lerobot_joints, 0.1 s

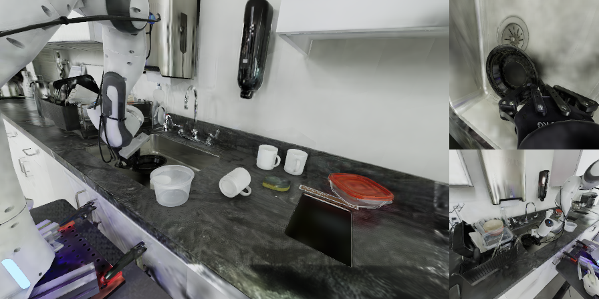R joints 0 38 29 -127 -104 158 21, 299 -460 -102, 5 -40 -92, -14 90 -40, 12. Camera -461 -2 336, 48 -80 -35, -84 -54 10
{"j1.pos": -0.3, "j2.pos": 37.8, "j3.pos": 29.1, "j4.pos": -126.9, "j5.pos": -104.4, "j6.pos": 157.6, "j7.pos": 20.6, "grip.pos": 15}

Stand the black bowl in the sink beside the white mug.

{"j1.pos": -0.3, "j2.pos": 39.5, "j3.pos": 29.1, "j4.pos": -126.4, "j5.pos": -108.4, "j6.pos": 158.0, "j7.pos": 24.0, "grip.pos": 0}
